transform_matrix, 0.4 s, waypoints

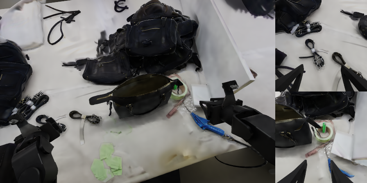R 421 -231 248, 72 20 -67, 27 -96 0, 43. L 325 397 200, 60 51 -62, 63 -78 -2, 69. Base. Camera 218 26 675, 49 2 -87, 3 -100 -1
right matrix: 0.645 0.265 0.717 0.421 0.174 -0.964 0.200 -0.231 0.744 -0.005 -0.668 0.248; gripper: 0.043
left matrix: 0.489 0.630 0.604 0.325 0.377 -0.777 0.505 0.397 0.787 -0.020 -0.617 0.200; gripper: 0.069
base: 0.000 0.000 0.000

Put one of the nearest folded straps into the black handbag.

right matrix: 0.644 0.265 0.718 0.421 0.173 -0.964 0.201 -0.231 0.745 -0.005 -0.667 0.248; gripper: 0.044
left matrix: 0.229 0.904 0.361 0.359 0.501 -0.427 0.753 0.441 0.835 0.009 -0.551 0.114; gripper: 0.072
